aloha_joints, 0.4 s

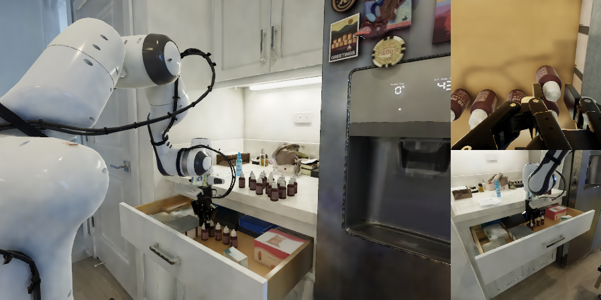R joints 6 37 -3 -109 0 148 25, 633 37 -131, 3 -1 -100, 39 92 0, 29. Camera -183 -369 278, 93 36 -12, 36 -93 0
[0.108, 0.639, -0.051, -1.908, 0.007, 2.583, 0.435, 0.34]

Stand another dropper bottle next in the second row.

[0.110, 0.627, -0.051, -1.918, 0.006, 2.577, 0.436, 0.34]
